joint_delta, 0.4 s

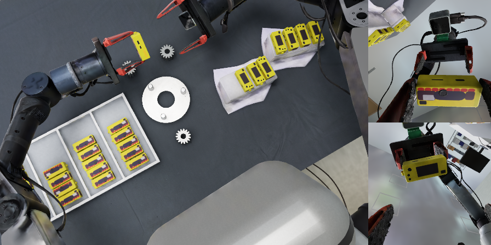R joints 19 143 -119 90 -71 39, 505 -155 227, -9 100 3, -88 -6 -47, 85. L joints -21 170 -131 -84 55 -34, 530 -64 208, -11 -99 -5, 79 -12 60, 60. Camera 217 8 919, 15 -10 -98, -55 -84 0

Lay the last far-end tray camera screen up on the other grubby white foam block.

R489628284569339447501 L531509522365471556487
